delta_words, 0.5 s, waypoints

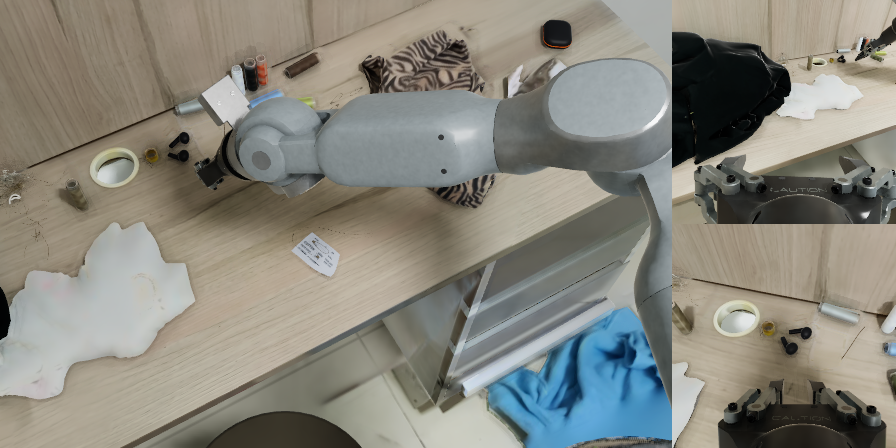R -182 933 636, -41 80 44, 73 0 68, 26. L -398 773 23, -6 59 81, 100 -2 9, 101. Camera 977, 0 87 50, 100 0 0

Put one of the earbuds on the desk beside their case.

R left 38 down 3 away 33 tipaway 2 cw 1 tipleft 2 open 1
